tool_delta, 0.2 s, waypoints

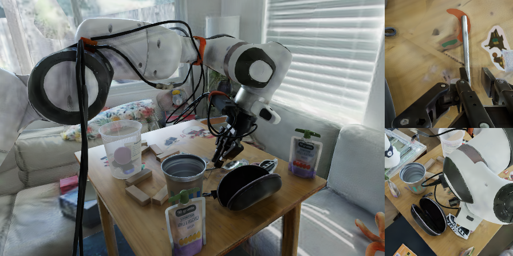R 61 370 644, -47 88 -9, -19 0 98, 25. Camera 398, -1 38 92, 100 3 0

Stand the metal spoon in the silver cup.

R495496509503499497499
